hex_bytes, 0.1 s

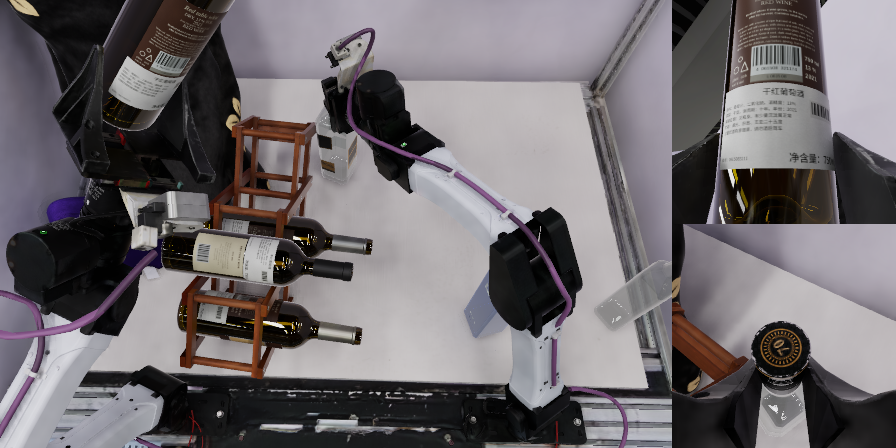R -18 745 632, -46 27 85, 88 -1 48, 28. L -196 388 365, 47 -70 53, 67 68 31, 74. Camera 981, -2 89 45, 100 2 0

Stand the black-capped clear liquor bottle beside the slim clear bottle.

8118087F38087F1800FFF8008008008008008009B9
